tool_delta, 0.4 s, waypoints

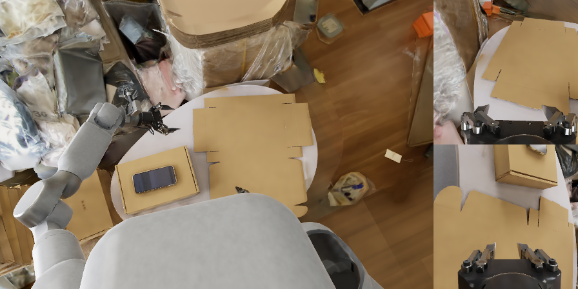R 81 1112 109, -31 77 56, -17 -62 76, 37. L -165 1100 404, 70 67 22, 31 -2 -95, 88. Camera 1196, 0 97 26, 100 0 0

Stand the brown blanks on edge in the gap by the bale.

R439365425446495498499 L500500500
